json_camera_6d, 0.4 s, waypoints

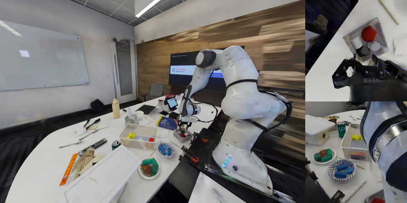R 325 289 934, -3 94 35, -99 -6 9, 67. Camera 649, 3 -94 -34
{"arm": {"position": [0.325, 0.289, 0.934], "rotation": [-0.104, 0.342, -0.934, -0.994, -0.065, 0.087], "gripper": 0.067}}

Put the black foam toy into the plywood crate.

{"arm": {"position": [0.324, 0.287, 0.933], "rotation": [-0.103, 0.341, -0.934, -0.994, -0.065, 0.086], "gripper": 0.067}}
